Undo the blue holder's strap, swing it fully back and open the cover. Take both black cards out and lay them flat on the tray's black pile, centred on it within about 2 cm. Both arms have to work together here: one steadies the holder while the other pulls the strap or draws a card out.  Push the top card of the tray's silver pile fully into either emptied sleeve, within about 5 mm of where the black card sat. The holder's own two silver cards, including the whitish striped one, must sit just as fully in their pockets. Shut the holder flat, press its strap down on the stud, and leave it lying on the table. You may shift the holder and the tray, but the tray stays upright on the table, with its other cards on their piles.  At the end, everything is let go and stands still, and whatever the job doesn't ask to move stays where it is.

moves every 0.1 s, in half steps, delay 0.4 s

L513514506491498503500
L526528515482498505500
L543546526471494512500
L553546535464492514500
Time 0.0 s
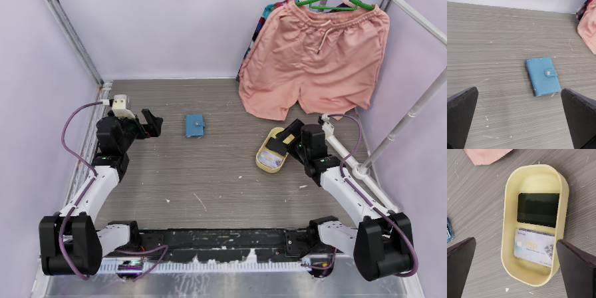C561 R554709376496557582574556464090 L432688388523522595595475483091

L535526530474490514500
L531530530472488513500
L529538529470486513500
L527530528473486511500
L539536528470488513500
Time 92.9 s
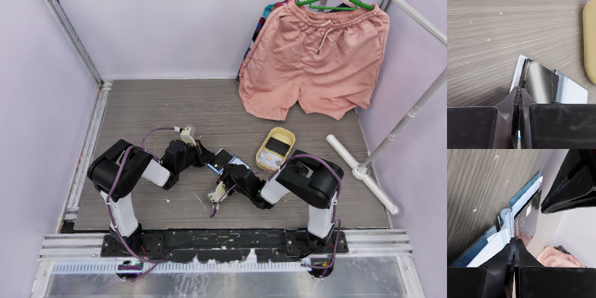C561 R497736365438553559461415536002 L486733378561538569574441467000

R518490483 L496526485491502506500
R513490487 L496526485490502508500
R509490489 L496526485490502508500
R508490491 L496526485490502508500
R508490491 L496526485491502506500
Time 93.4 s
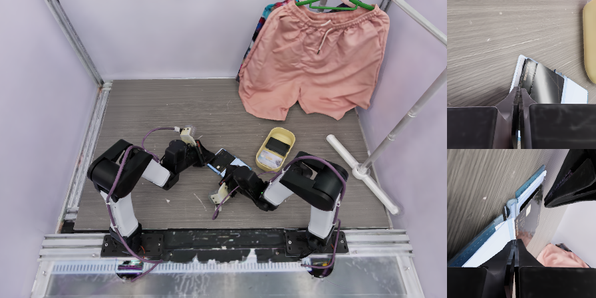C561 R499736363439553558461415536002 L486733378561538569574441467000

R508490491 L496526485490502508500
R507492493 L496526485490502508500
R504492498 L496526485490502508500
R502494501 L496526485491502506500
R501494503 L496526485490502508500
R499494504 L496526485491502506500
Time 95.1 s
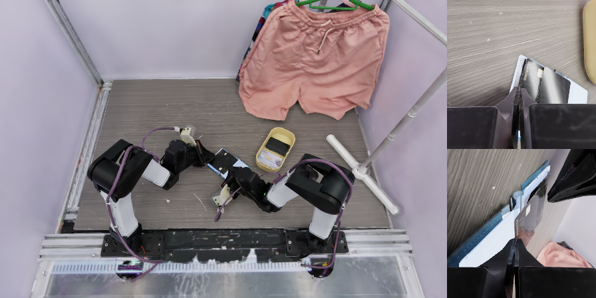C561 R501735361439554558460416537002 L486733378561538569574441467000

R512492486 L496526485490502508500
R511494488 L496526485490502508500
R511496488 L496526485490504508500
R513498484 L496526485490504508500
R511498488 L496526485490502508500
R511502488 L496526485490502508500
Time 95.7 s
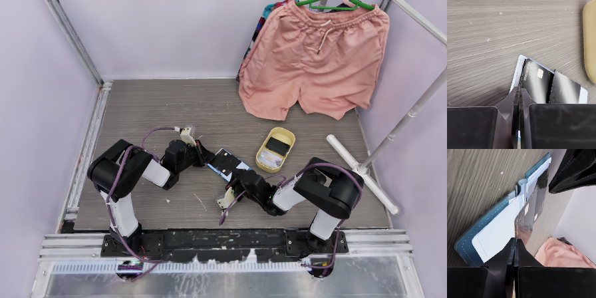C561 R504734359439553558461416536002 L486733378561538569574441467000

R513504487 L496526485490502508500
R516506484 L496526485490504508500
R511506488 L496526485491504506500
R507510490 L496526485490504508500
R507514493495500497499 L496526485490504508500
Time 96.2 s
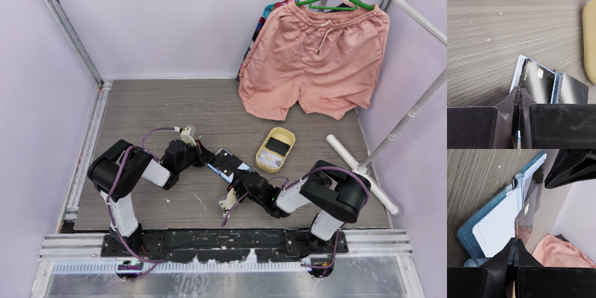C561 R506732357438552559462415535002 L486733378561538569574441467000

R507516493493500496499 L496526485491504506500
R507516493493500496499 L496526485490502508500
R506514494495500497499 L496526485490502508500
R503512495 L496526485491502506500
R502508497 L496526485490504508500
R499506497 L496526485490504508500
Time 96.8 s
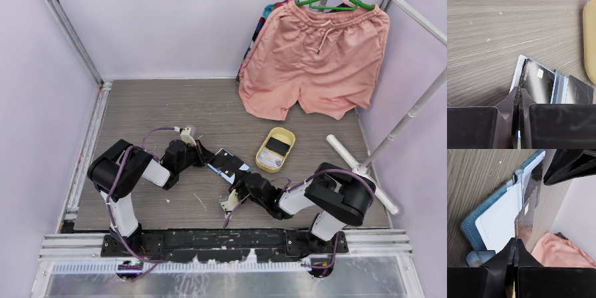C561 R507731356438551559462414535002 L486733378561538569574441467000

R499506497 L496526485490502508500
R499504497 L496526485490504508500
L496526485490504508500
L496526485490502508500
L496526485490502508500
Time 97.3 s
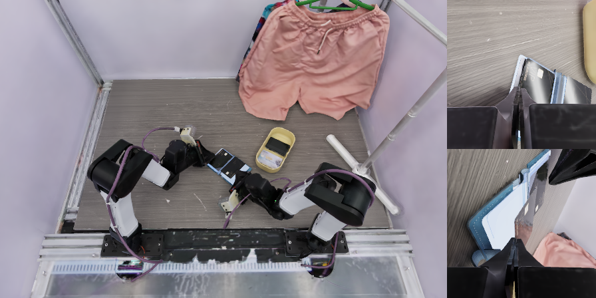C561 R508732355439553559462415536002 L486733378561538569574441467000

L496526485490502508500
L496526485490502508500
R506478494 L496526485490502508500
R513454487 L496526485490504508500
R512416489 L496526485491504506500
R507388493 L496526485491504506500
R511402505496504495499 L496526485490502508500
R513414513493508493499 L496526485490504508500
R526450522487524491499 L496526485490504508500
R540474527483536489499 L496526485491502506500
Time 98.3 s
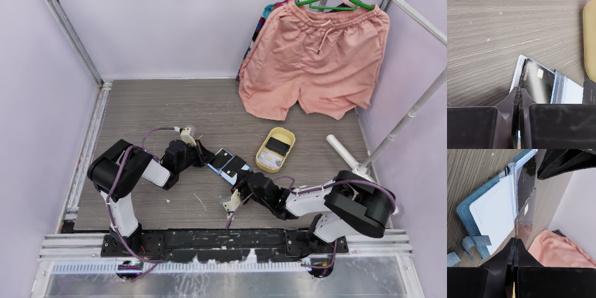C561 R509724354437551559463414535002 L486733378561538569574441467000

R552486537482550491499 L496526485490502508500
R558484546483556493499 L496526485490504508500
R561484553484560494499 L496526485490504508500
R564484555486562496499 L496526485490502508500
R564482552488562497499 L496526485490502508500
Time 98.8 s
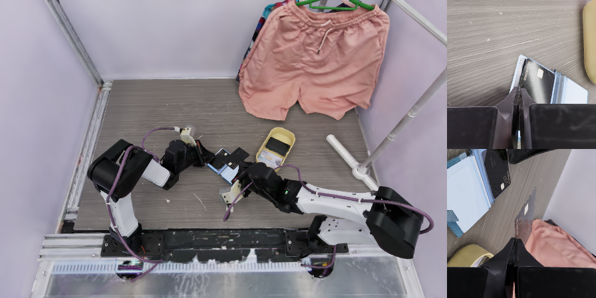C561 R511712355442555561464416542002 L486733378561538569574441467000

R562480551488562497499 L496526485490502508500
R563478549488562497499 L496526485490502508500
R563478549488562497499 L496526485491502506500
R564478548488560497499 L496526485490504508500
R567480544489560495499 L496526485490504508500
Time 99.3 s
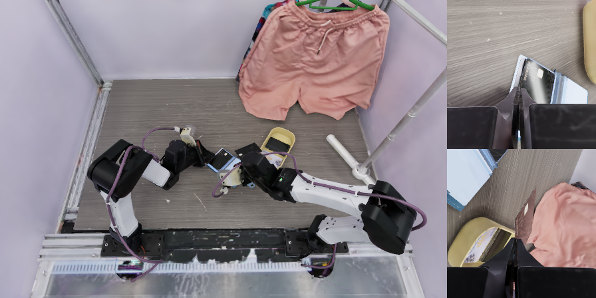C561 R520711362465564569478423560002 L486733378561538569574441467000

R567480544489560495499 L496526485490504508500
R566480541489560495499 L496526485490502508500
R567480540489560495499 L496526485490504508500
R568478538487560494499 L496526485490504508500
R568480535488558492499 L496526485491502506500
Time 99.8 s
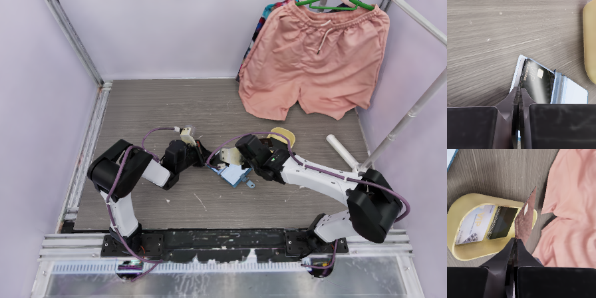C561 R529709370490571570499430571002 L486733378561538569574441467000

R566482534487558491499 L496526485490504508500
R562488527487554491499 L496526485490502508500
R555490522488552489499 L496526485491504506500
R548502515492538490499 L496526485490504508500
R540508512497524491499 L496526485490504508500
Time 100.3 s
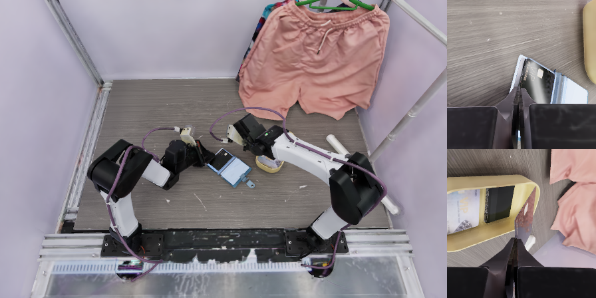C561 R538708378513577562523436574001 L486733378561538569574441467000

R537512510500514493499 L496526485490502508500
R533510512503508492499 L496526485490502508500
R528512512503506492499 L496526485490504508500
R524516511501504491499 L496526485490504508500
R521514512501504491499 L496526485490504508500
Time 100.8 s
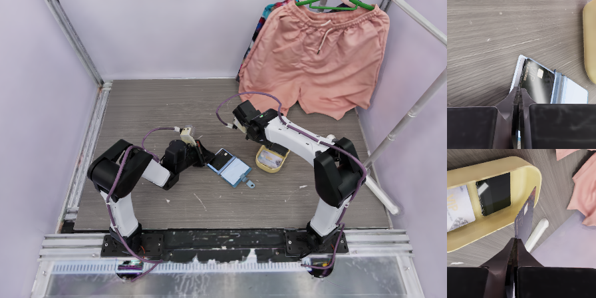C561 R543710382527581552538441571001 L486733378561538569574441467000

R518516512501504491499 L496526485490502508500
R519520511501504491499 L496526485490504508500
R521516509501502491499 L496526485490502508500
R521510509501502491499 L496526485490502508500
R521504509501502491499 L496526485490504508500
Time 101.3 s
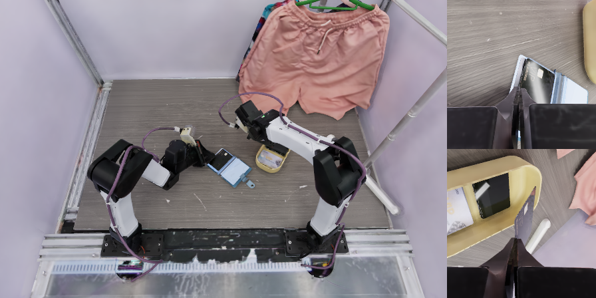C561 R545712383527581552540441570001 L486733378561538569574441467000

R519500508501502491499 L496526485490502508500
R519500508499502490499 L496526485490502508500
R520500506499502490499 L496526485490502508500
R518500505499502490499 L496526485490504508500
R514498504500500493499 L496526485490502508500
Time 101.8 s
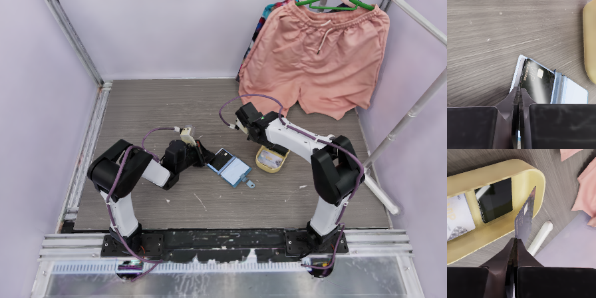C561 R545714384527581552540441570001 L486733378561538569574441467000

R508496503 L496526485490504508500
R502496501 L496526485490502508500
R500498500 L496526485491504506500
L496526485491504506500
L496526485490504508500
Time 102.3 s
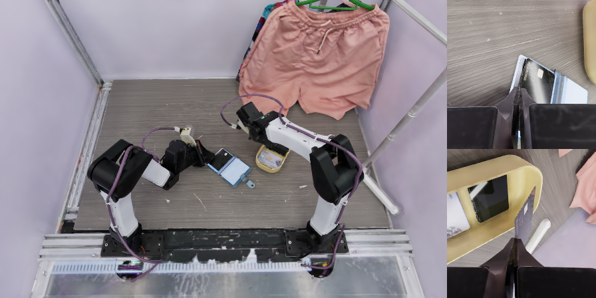C561 R547715384530580552539440570001 L486733378561538569574441467000

L496526485490504508500
R497512498 L496526485490504508500
R497524498 L496526485491504506500
R496538495 L496526485490504508500
R494548494 L496526485490504508500
R493548496 L496526485490504508500
R490542501 L496526485490504508500
R491528503 L496526485490504508500
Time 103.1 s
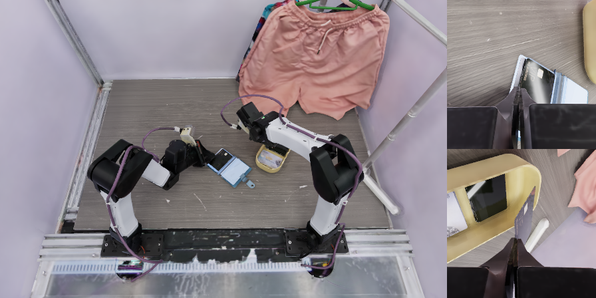C561 R548716384531579552538439570001 L486733378561538569574441467000

R489528502504502505499 L496526485490504508500
R489534498 L496526485491504506500
R488540497498500506499 L496526485490504508500
R487540494497500508499 L496526485490504508500
R485542490494498508499 L496526485490502508500
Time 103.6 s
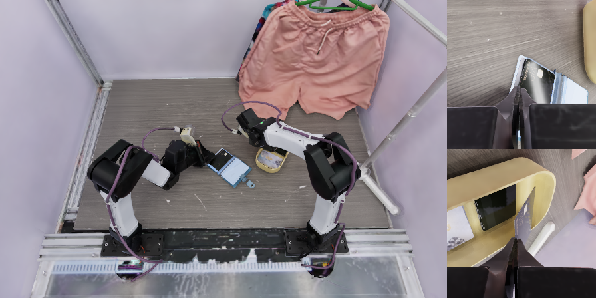C561 R549721384533579552537438569001 L486733378561538569574441467000

R484546487493498510499 L496526485490504508500
R484550487492498509499 L496526485491504506500
R484550487491498511499 L496526485490502508500
R486548486489498509499 L496526485490504508500
R485544483488498511499 L496526485490504508500
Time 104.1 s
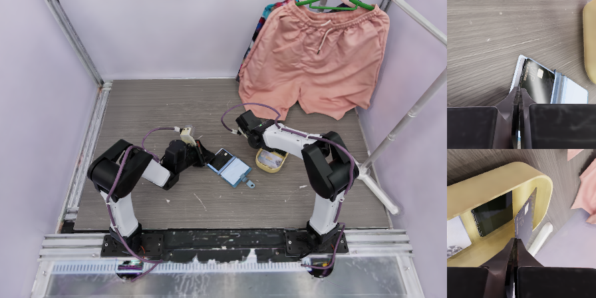C561 R549723385535576555537435567001 L486733378561538569574441467000

R486540481488498511514 L496526485490504508500
R486540481488498511511 L496526485490502508500
R488536482489498509509 L496526485491504506500
R489522488493500510500 L496526485490504508500
R490512493497500508500 L496526485490504508500
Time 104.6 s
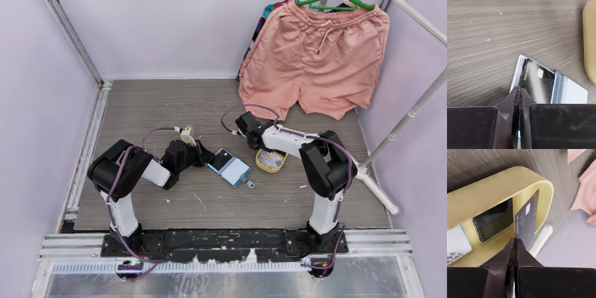C561 R549724386535575556536434566002 L486733378561538569574441467000

R492506497500500507500 L496526485490504508500
R496502499 L496526485490502508500
L496524485491504506500
R499494502 L496526485491504506500
R499494502 L496526485490504508500
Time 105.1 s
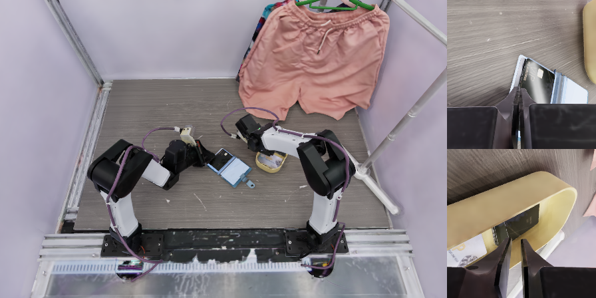C561 R547729384532580552538439570013 L486733378561538569574441467000

R499494502 L496526485490504508500
R501494503 L496526485490504508500
R502494501 L496526485491502506500
R502494501 L496526485491504506500
R501494503 L496524485491504506500
R501494503 L496526485490504508500
R502494501 L496526485490504508500
R499494502 L496526485490502508500
R499494502 L496526485490502508500
R498482496 L496526485491504506500
R495470489 L496526485490504508500
R493448486 L496526485490504508500
R489426483 L496526485490502508500
R484406484 L496526485490504508500
R479394488 L496526485490502508500
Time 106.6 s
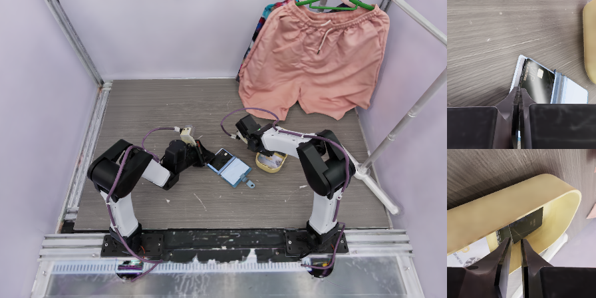C561 R547730383531580551539440570013 L486733378561538569574441467000

R474416485508486498500 L496526485491504506500
R473442482511470498500 L496526485490502508500
R468472479512458496500 L496526485490504508500
R463490483513450494500 L496526485490504508500
R451498494514446497500 L496526485490504508500
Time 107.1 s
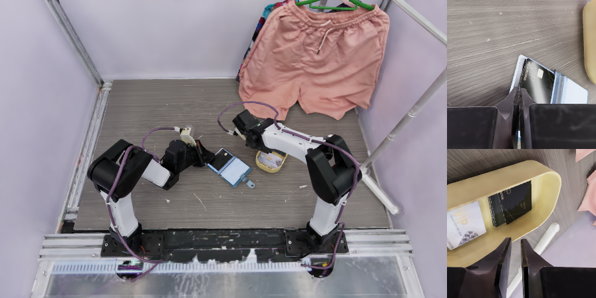C561 R543716381528580554539440570013 L486733378561538569574441467000

R441500499517442499500 L496526485490504508500
R434498502518440502500 L496526485491504506500
R430496501518438505500 L496526485490504508500
R426494503520438506500 L496526485490504508500
R424494502520438506500 L496526485490504508500
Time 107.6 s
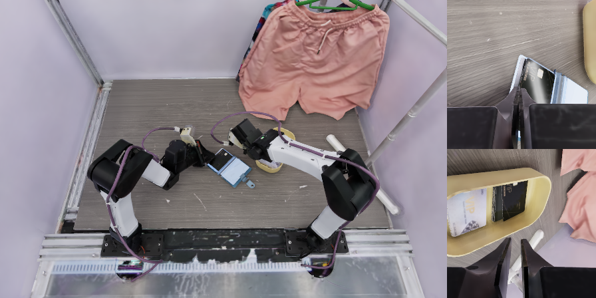C561 R538714376514575564519434573013 L486733378561538569574441467000

R422492501520436506500 L496526485490504508500
R419490499520436506500 L496526485490504508500
R420490497519436508500 L496526485490504508500
R418488496521434509500 L496526485490502508500
R418488493521434509500 L496526485490502508500
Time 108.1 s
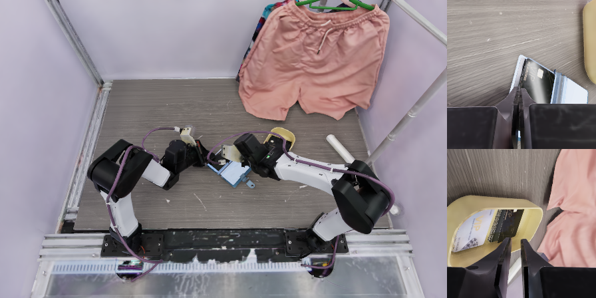C561 R530715373493570571498428570013 L486733378561538569574441467000

R417488491522434507500 L496526485491504506500
R417486491523432508500 L496526485490504508500
R418488489523432508500 L496526485490504508500
R414496481521438509500 L496526485490504508500
R406504476519446511500 L496526485491504506500
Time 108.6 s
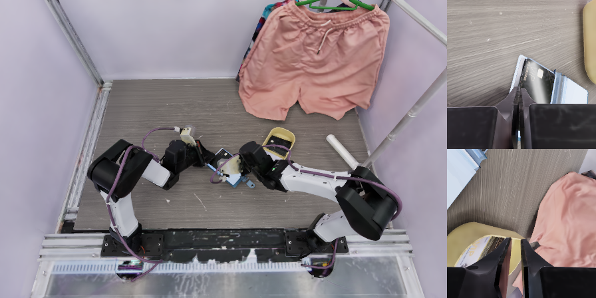C561 R520717372468564570477423560013 L486733378561538569574441467000

R410522474514460507509 L496526485491504506500
R417542469508472506509 L496526485491504506500
R434544473505482503507 L496526485490504508500
R453536483506490506500 L496526485490502508500
R467528495506496506500 L496526485490504508500
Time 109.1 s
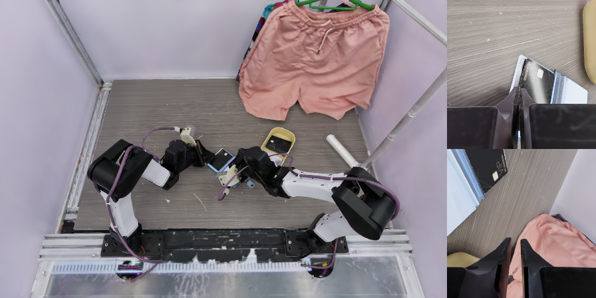C561 R509718369446556562464417543014 L486733378561538569574441467000

R477526502506498506500 L496526485490504508500
R483524501504500505500 L496526485491504506500
R487518501504500505500 L496526485490502508500
R488516499 L496526485490504508500
R488518499 L496526485490504508500
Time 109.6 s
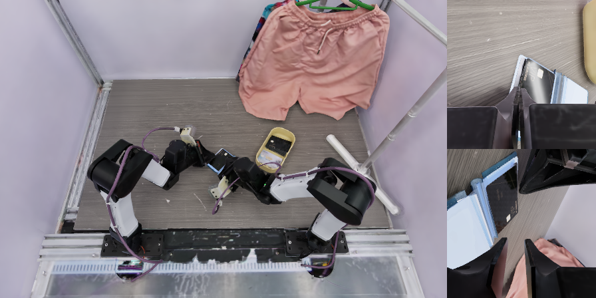C561 R500726364440556557459417538021 L486733378561538569574441467000

R488524499 L496526485490504508500
R489528498 L496526485491502506500
R492524497 L496526485490504508500
R492516497 L496526485490504508500
R492510497 L496526485490502508500
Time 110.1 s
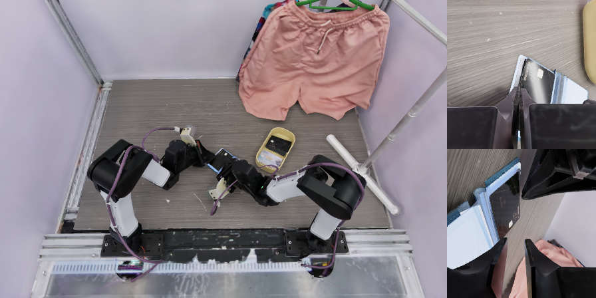C561 R498728365440554559460416536021 L486733378561538569574441467000

R492510497 L496526485490504508500
R493512496 L496526485490504508500
R493514496 L496526485490502508500
R496512495 L496526485490504508500
R498506496 L496526485490502508500
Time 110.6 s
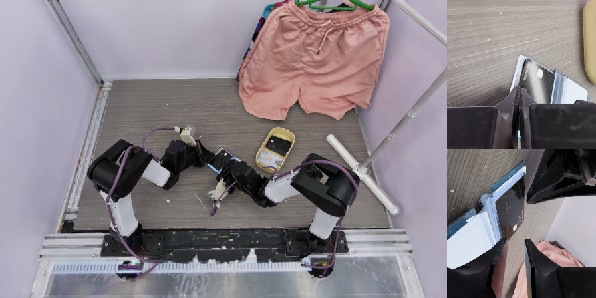C561 R498730365440553559460415536021 L486733378561538569574441467000

L496526485490504508500
L496526485490504508500
L496526485491504506500
L496526485490502508500
L496526485490504508500
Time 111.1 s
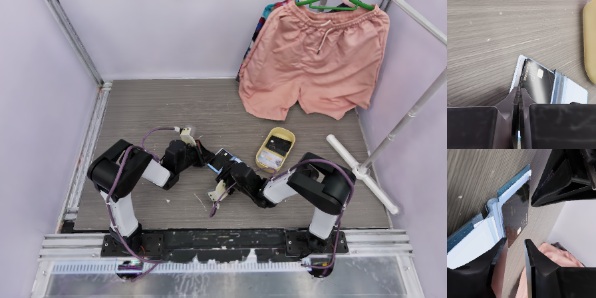C561 R497732364439553559461415536021 L486733378561538569574441467000

L496526485491504506500
R499508502 L496526485490502508500
R499514504 L496526485490504508500
R498518506 L496526485490504508500
R499518509 L496526485490504508500
R497508508 L496526485491504506500
R491500511 L496526485491504506500
R488496514 L496526485490504508500
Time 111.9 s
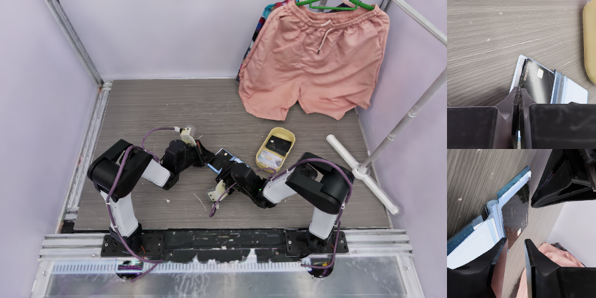C561 R497733364439553559461415536021 L486733378561538569574441467000

R486496517 L496526485490504508500
R484494521 L496526485490504508500
R485494519 L496526485490504508500
R486494517 L496526485490504508500
R490496515 L496526485491504506500
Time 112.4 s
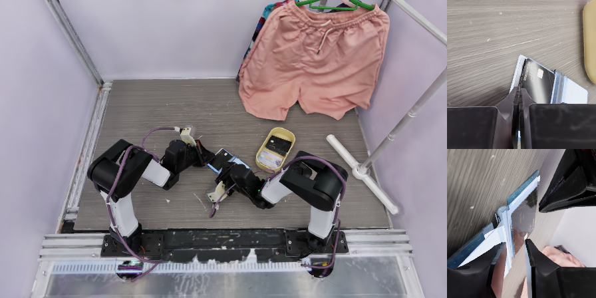C561 R497735364439554558461416537021 L486733378561538569574441467000

R490496515 L496526485491504506500
R490496515 L496526485490504508500
R490496515 L496526485490504508500
R490496515 L496526485490504508500
R490494515 L496526485490504508500
R490496515 L496526485490504508500
R490496515 L496526485490504508500
R490496515 L496526485491504506500
R490496515 L496526485490504508500
R490494515 L496526485490504508500
R495494511 L496526485490504508500
R497494508 L496526485491504506500
R501494503 L496526485490504508500
R504494501 L496526485490504508500
R504494501 L496526485491504506500
R504494501 L496526485491504506500
R501494503 L496526485490504508500
R499494504 L496526485490504508500
R497494508 L496526485490504508500
R495494511 L496526485491504506500
R492494512 L496526485490504508500
R490494515 L496526485490504508500
R490494515 L496526485490504508500
R490494515 L496526485490504508500
R490494515 L496526485490504508500
R490494515 L496524485491502506500
R490494515 L496526485490502508500
R490494515 L496526485490502508500
R490494515 L496526485490504508500
R490494515 L496526485490504508500
R490494515 L496526485490504508500
R490494515 L496526485490504508500
R490494515 L496526485491504506500
R490494515 L496526485490504508500
R490494515 L496526485490504508500
R496492509 L496526485490504508500
R501490506 L496526485491504506500
R501490506 L496526485490504508500
R504490501 L496524485490504508500
R509488497 L496526485491504506500
R511488495 L496526485490504508500
R511488495 L496526485490504508500
R511488495 L496526485490504508500
R508490498 L496526485490504508500
R506490502 L496526485490504508500
R502494504 L496526485491502506500
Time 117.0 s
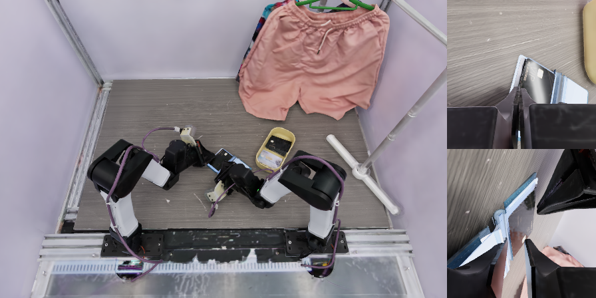C561 R496735365439553558461415536021 L486733378561538569574441467000

R500496507 L496526485491504506500
R500496507 L496526485490504508500
R500496507 L496526485490504508500
R500496507 L496526485490502508500
R500496507 L496526485490502508500
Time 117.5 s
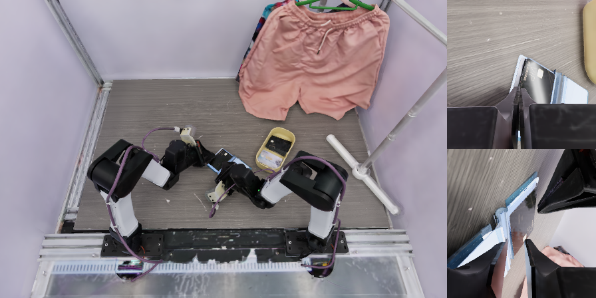C561 R496735365439554558461416537021 L486733378561538569574441467000

R500496507 L496526485491504506500
R498496506 L496526485490504508500
R498496503 L496526485490504508500
R498496503 L496526485490504508500
R498496503 L496526485490504508500
R498496503 L496526485490504508500
R496496502 L496526485490504508500
R496496502 L496526485490504508500
R496496502 L496526485491504506500
R496496502 L496526485490504508500
R497496501 L496526485490504508500
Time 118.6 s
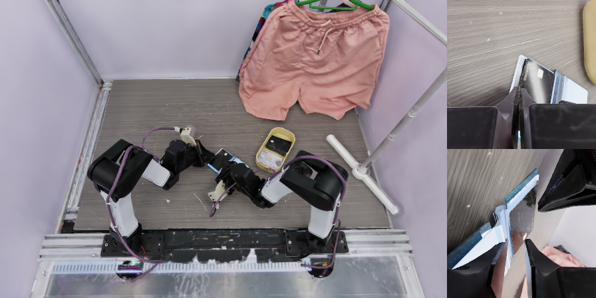C561 R497735365439554558461416537021 L486733378561538569574441467000

L496526485490504508500
L496526485490504508500
L496526485491504506500
R496500502 L496526485491504506500
R495500504 L496526485490504508500
R493500507 L496524485490504508500
R494504506 L496526485490504508500
R495508504 L496526485490504508500
R497512505 L496526485490504508500
R501516503495500497500 L496526485491504506500
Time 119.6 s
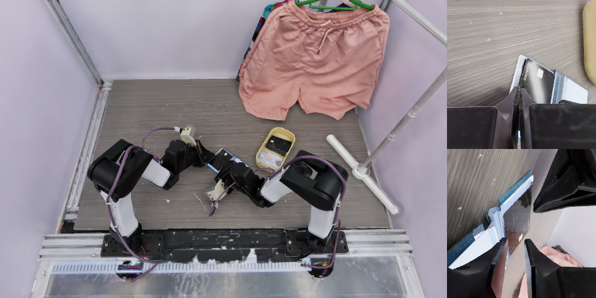C561 R496733366438552559462415536021 L486733378561538569574441467000

R502516501496500495500 L496526485491504506500
R506516499496500495500 L496526485490504508500
R506516499 L496524485491504506500
R506516499 L496526485490504508500
R504514498 L496526485490504508500
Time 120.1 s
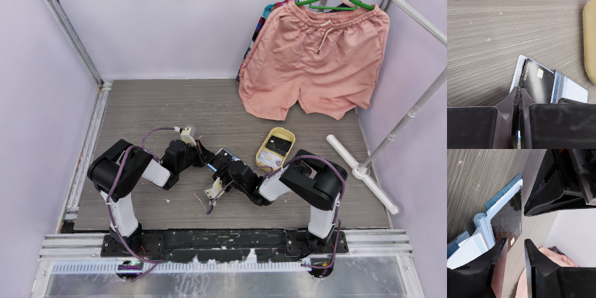C561 R494732367438551559463414535021 L486733378561538569574441467000

R504514498 L496526485491504506500
R503510499 L496526485490504508500
R503508499 L496526485490504508500
R503508499 L496526485490504508500
R504508498 L496526485491504506500
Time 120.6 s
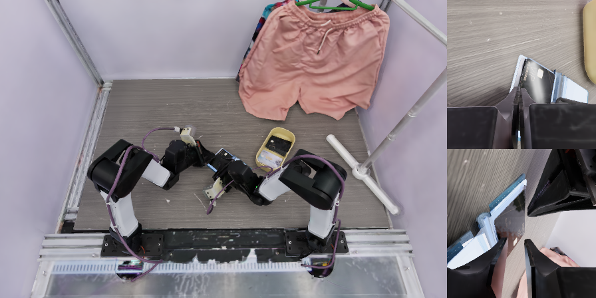C561 R494733367438552558462415536021 L486733378561538569574441467000

R504508498 L496526485491504506500
R504506498 L496524485491504506500
R504506498 L496526485490504508500
R504506498 L496526485490504508500
R504506498 L497526483491504506500
R504506498 L497526483491504506500
R506500494 L496526485490504508500
R510494492 L496526485490504508500
R513496487 L496526485491504506500
R518498483 L497526483491504506500
R519498482 L497526483490504508500
R519502482 L497526483490504508500
R517506485 L496526485491504506500
R513504487 L496526485491504506500
R512506489 L497526483491504506500
R512506489 L497524483491504506500
R512506489 L497526483490504508500
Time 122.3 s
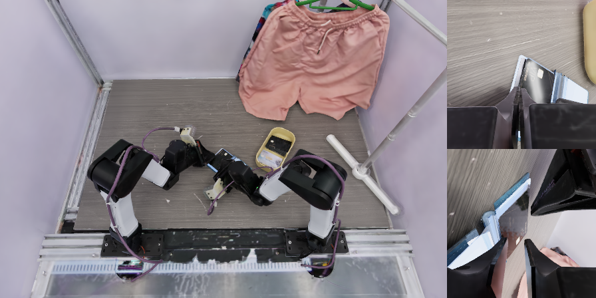C561 R495734367438553558461415536021 L486733378561538569574441468000

R512506489 L496526485490504508500
R512506489 L496526485491504506500
R511506491 L497526483490504508500
R507504493 L497526483490504508500
R499496497 L497526483490504508500
R499496497 L497526483490504508500
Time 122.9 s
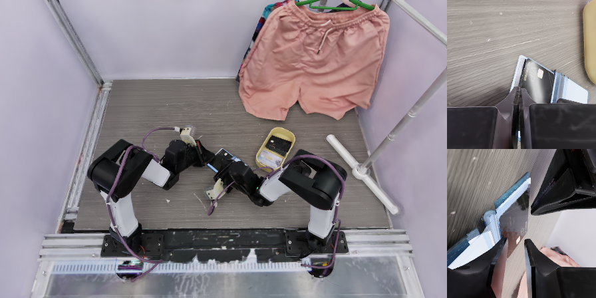C561 R495734366438553558461415535021 L486733378561538569574441468000

R499496497 L496526485490504508500
R501496498 L496526485491504506500
L497526483490504508500
L497526483490504508500
R498496499 L496524485491504506500
R497496501 L496526485490504508500
R497496501 L497526483491504506500
R499496502 L497526483490504508500
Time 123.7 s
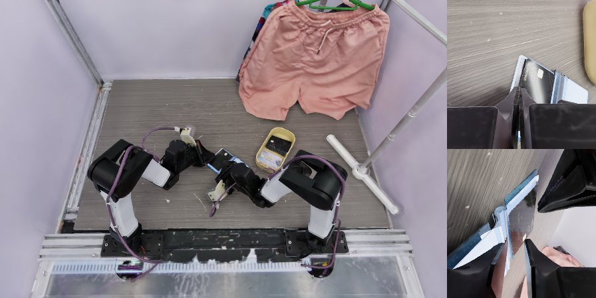C561 R497735365439554558461416536021 L486733378561538569574441468000

R495496504 L497526483490504508500
R494494506 L496526485490504508500
R491496506 L496526485490504508500
R490496508 L496526485491504506500
R489498509 L496526485490504508500
R485498512 L497524483491504506500
R482498512 L497526483490504508500
R480498516 L497526483490504508500
R480498516 L496526485490504508500
R480498516 L496526485491504506500
R481498514 L496526485491504506500
R481498514 L497526483490504508500
R485498512 L497526483490504508500
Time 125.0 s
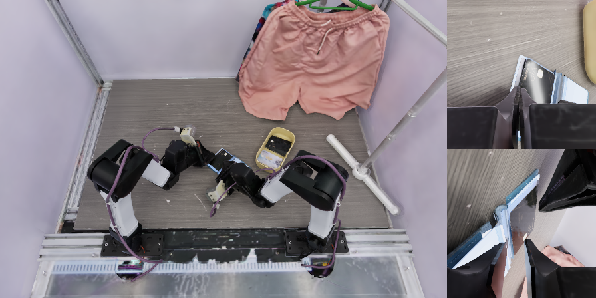C561 R497735365439554558460416537021 L486733378561538569574441468000

R485498512 L496526485491504506500
R485498512 L497526483490504508500
R485498512 L497526483490504508500
R485498512 L497526483490504508500
R485498512 L497526483490504508500
R485498512 L497526483490504508500
R485498512 L496526485490504508500
R485498512 L497526483491504506500
R485498512 L496526485491504506500
R490494508 L497526483490504508500
R494492501 L497526483490504508500
R499488497 L497526483490504508500
R503486495 L496526485491504506500
R503486495 L497526483490504508500
R503488495 L497526483490504508500
R502486497 L497526483490504508500
R499488502 L496526485491504506500
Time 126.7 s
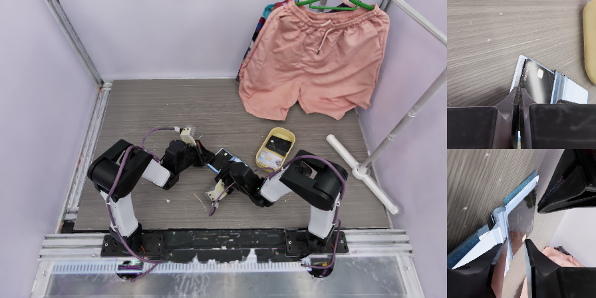C561 R496735366439555558460416537021 L486733378561538569574441468000

R498490503 L497526483490504508500
R494492506 L497526483490504508500
R491494506 L496526485490504508500
R491494506 L496526485490504508500
R491492506 L497526483490504508500
R491496506 L496526485491504506500
R491498506 L497526483491504506500
R489500505 L497526483490504508500
R491502506 L497526483490504508500
R492502504 L496526485490504508500
R492502504 L497526483490504508500
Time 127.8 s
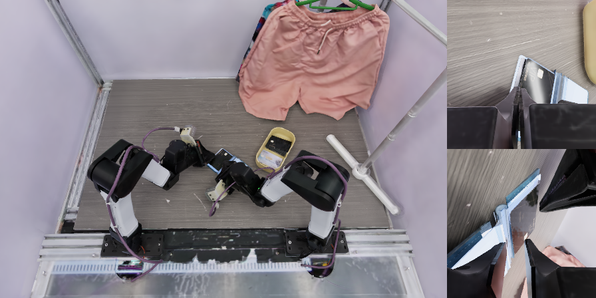C561 R497735365440555558460417538021 L486733378561538569574441468000

R493502503 L497526483490504508500
R493502503 L497526483490504508500
R493502503 L496526485490504508500
R493502503 L497526483490504508500
R493502503 L497526483490504508500
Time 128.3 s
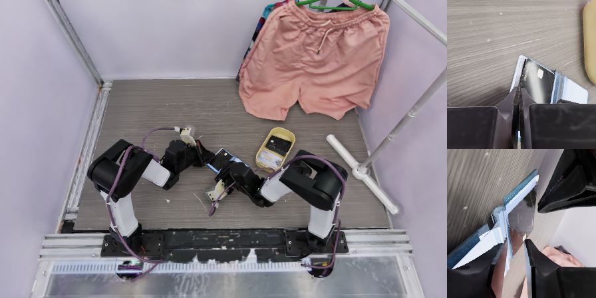C561 R496735366439554558461416537021 L486733378561538569574441468000

R494502501 L496526485491504506500
R494502501 L496526485490504508500
R494502501 L497526483490504508500
R494502501 L497526483490504508500
R494502501 L496526485490504508500
R494502501 L496524485491504506500
R496500499495498497500 L497526483490504508500
R498496499489498491500 L497526483490504508500
R499494497486498486500 L496526485490504508500
R502492494481498482500 L497526483490504508500
R504490493482498483500 L497526483490504508500
R506490492484498487500 L496526485490504508500
